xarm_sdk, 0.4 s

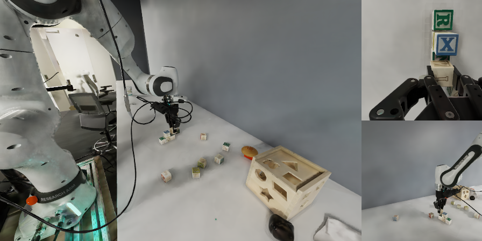R 505 69 62, -2 -2 -100, -1 100 -1, 30. Camera 163 -496 450, 52 73 -45, 81 -59 -4
arm.set_servo_cartesian([504.6, 69.2, 62.0, -179.2, -1.3, -179.4])
arm.set_gripper_position(294)

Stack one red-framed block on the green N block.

arm.set_servo_cartesian([505.8, 72.9, 56.8, -179.8, -0.1, -179.6])
arm.set_gripper_position(0)
